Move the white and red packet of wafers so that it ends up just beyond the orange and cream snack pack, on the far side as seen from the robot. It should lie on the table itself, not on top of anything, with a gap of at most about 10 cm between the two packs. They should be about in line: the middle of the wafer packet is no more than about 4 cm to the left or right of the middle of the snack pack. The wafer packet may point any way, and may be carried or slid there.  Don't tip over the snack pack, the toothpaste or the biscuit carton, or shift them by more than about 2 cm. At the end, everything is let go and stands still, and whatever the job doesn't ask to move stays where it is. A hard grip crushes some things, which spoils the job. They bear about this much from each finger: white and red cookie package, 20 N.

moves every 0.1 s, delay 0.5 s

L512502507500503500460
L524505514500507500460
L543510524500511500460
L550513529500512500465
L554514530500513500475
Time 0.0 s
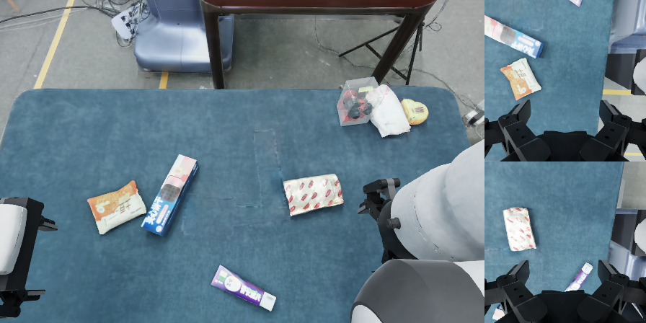C568 R546614262502600501508501400085e551532143 L422616254503600498506498400085e427531138

L552514529499513500485
L552514528500513500495
L552515528500513500500
L553517526500514500500
L552518526500514500500
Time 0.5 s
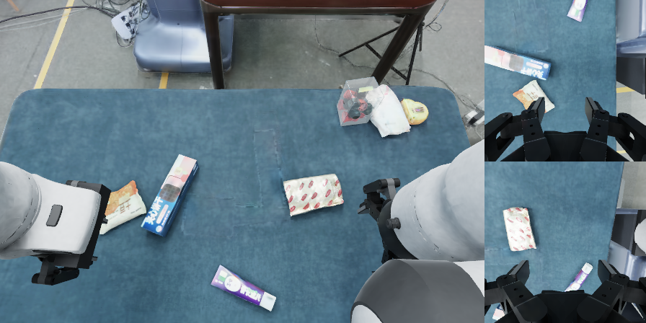C568 R546614262502600501508501400085e551532143 L440620264502600499488499401046e426527149

L551519526500513500500
L551520525500513500500
L552521524500514500500
L552521524500514501500
L552522522500513501500
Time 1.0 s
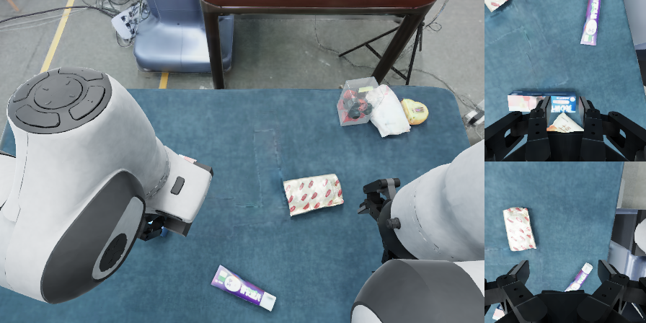C568 R546614262502600501508501400085e551532143 L467628278501600499463499407036e430524173

L552523522500513500500
L551526521500513500500
L550527520500513501500
L551528519500514501500
L551529517500514500500
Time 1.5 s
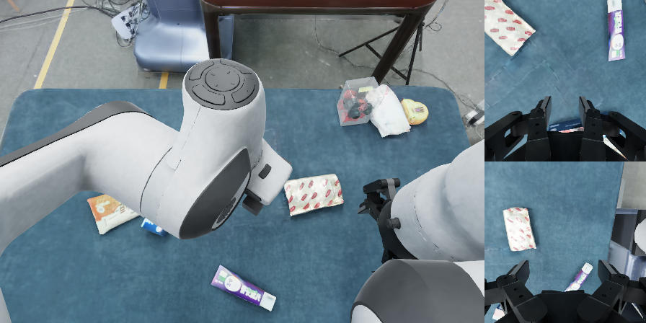C568 R546614262502600501508501400085e551532143 L495639290500600499440499420036e438528197

L548533516500513500500
L547536514500513501500
L540534509500512501500
L534531506500510500500
L520523503500507500500
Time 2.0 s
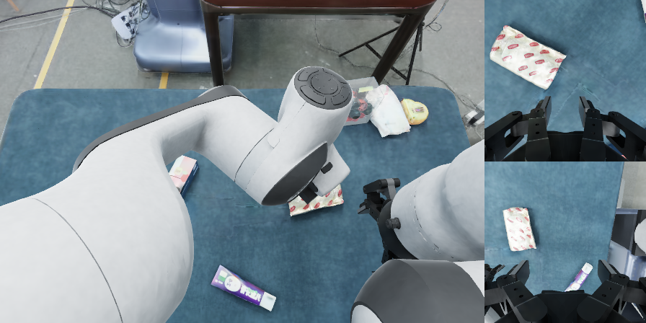C568 R546614262502600501508501400085e551532143 L522653299500600499421500438036e449542218

L513519502500505500500
L507512500501504500500
L505508500
L501504501
L499502501
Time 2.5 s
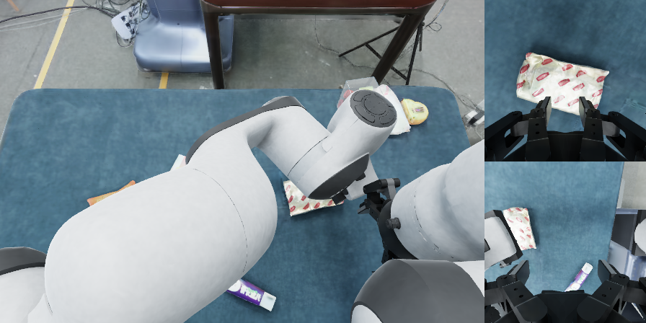C568 R546614262502600501508501400085e551532143 L543671303500600499410500457036e462559230

hold
hold
hold
L500504500500500501500
L500507500
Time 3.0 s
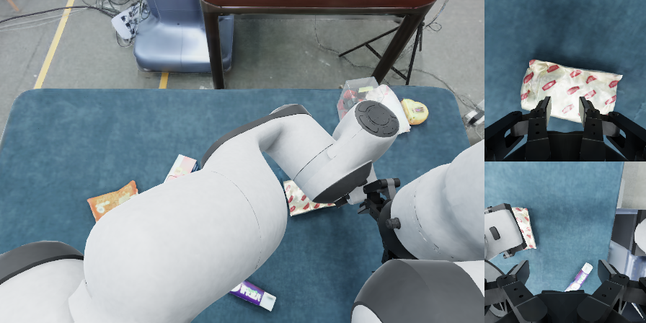C568 R546614262502600501508501400085e551532143 L546676303500600500408500461036e464564232

L501507500
L500507501
L500506501
L500506501
L501507500
L500507501
L500507501
L500507501
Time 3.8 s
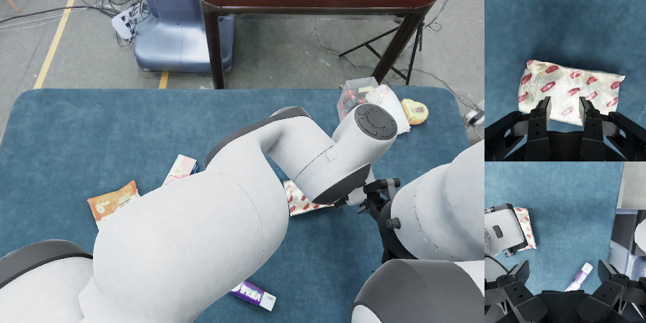C568 R546614262502600501508501400085e551532143 L546678303499600500408499461036e465565232

L501507501
L501506500
L501506501
L500506501
L500507501
